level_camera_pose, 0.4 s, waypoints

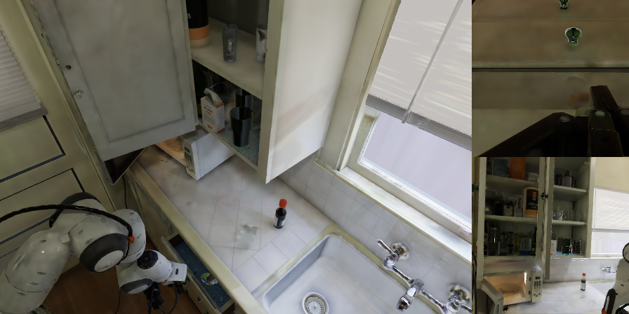R -243 1251 541, 17 97 16, -64 -1 77, 0. Camera 1098, 0 68 74, 100 0 0
R439813385517597516436499577000

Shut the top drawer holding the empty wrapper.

R450812393523595519436500577000
